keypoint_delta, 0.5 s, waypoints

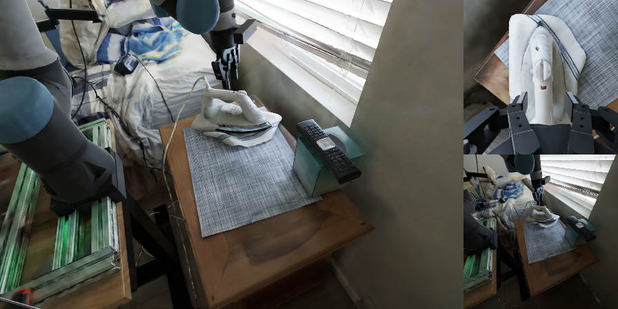R -52 369 645, 0 100 -1, -43 -1 -90, 48. Camera 559, -10 74 67, 99 13 0

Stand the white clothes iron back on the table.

R485545507504499514499501493
